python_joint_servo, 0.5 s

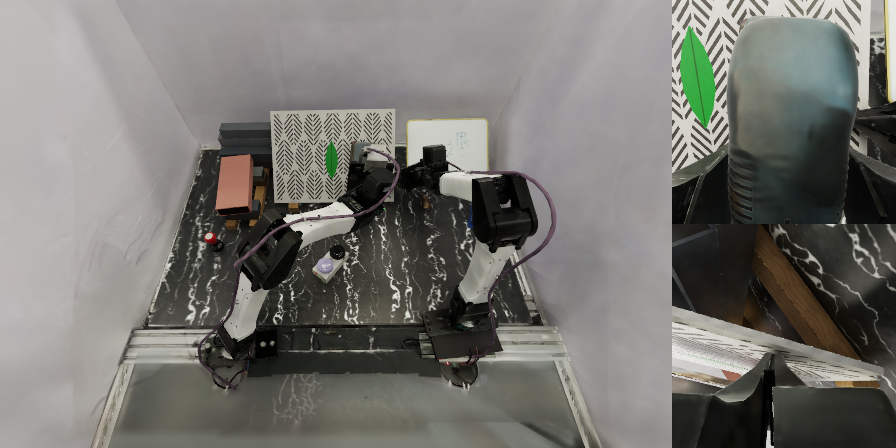R joints 2 108 63 3 -17 80, 479 -206 84, 71 31 -64, -61 -19 -77, 0. L joints -55 123 92 13 -46 -10, 428 -104 170, 97 -13 -22, -14 -99 -4, 69. Camera -150 46 852, 52 -4 -86, -11 -99 -2
right.servo_j([0.030, 1.887, 1.092, 0.060, -0.294, 1.404])
right.gripper.move(0.000)
left.servo_j([-0.962, 2.150, 1.606, 0.227, -0.799, -0.182])
left.gripper.move(0.069)

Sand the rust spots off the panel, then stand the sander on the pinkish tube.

right.servo_j([0.035, 1.919, 1.112, 0.096, -0.257, 1.408])
left.servo_j([-0.949, 2.150, 1.581, 0.368, -0.788, -0.190])
left.gripper.move(0.028)
